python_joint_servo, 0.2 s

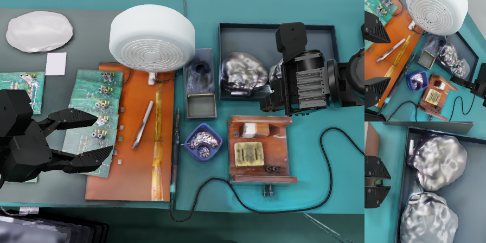R joints -82 -45 90 -78 -140 53 -55, 525 -225 53, 16 1 -99, 9 -100 1, 12. L joints -91 82 -83 -132 82 50 -14, 406 153 203, 34 -57 -75, -86 -51 0, 60. Camera 273 -3 753, 28 0 -96, 1 -100 1
right.servo_j([-1.436, -0.784, 1.572, -1.356, -2.436, 0.918, -0.961])
right.gripper.move(0.012)
left.servo_j([-1.583, 1.438, -1.449, -2.299, 1.424, 0.871, -0.248])
left.gripper.move(0.060)

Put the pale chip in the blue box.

right.servo_j([-1.484, -0.826, 1.543, -1.473, -2.503, 0.883, -1.048])
right.gripper.move(0.000)
